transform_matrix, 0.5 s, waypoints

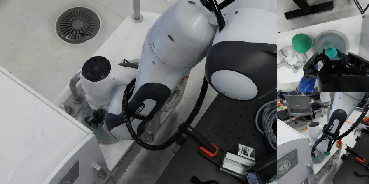R 590 182 19, 1 0 -100, 13 99 1, 49. Camera 277 413 1077, 25 -31 -92, -78 -62 0
matrix: -0.992 0.126 0.008 0.590 0.126 0.992 0.004 0.182 -0.007 0.005 -1.000 0.019; gripper: 0.049

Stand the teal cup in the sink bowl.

matrix: -0.989 0.147 -0.001 0.592 0.147 0.989 -0.003 0.184 0.000 -0.003 -1.000 0.018; gripper: 0.009
